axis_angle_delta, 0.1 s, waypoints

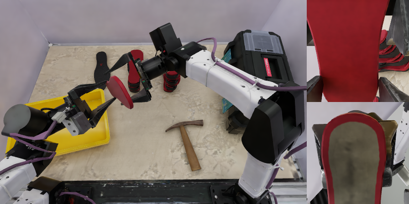R 270 91 295, -33 91 -26, -61 -42 -67, 90. L 266 122 279, 46 -88 13, -60 -42 -68, 49. Camera 0 -7 694, 49 -1 -87, -1 -100 0

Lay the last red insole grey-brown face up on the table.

right position: -0.7 -0.2 0.6; rotation: 0.67 -0.57 0.47 1.2; gripper: 9.0
left position: 0.0 0.0 0.0; rotation: 0.54 0.73 0.42 0.6; gripper: 1.0
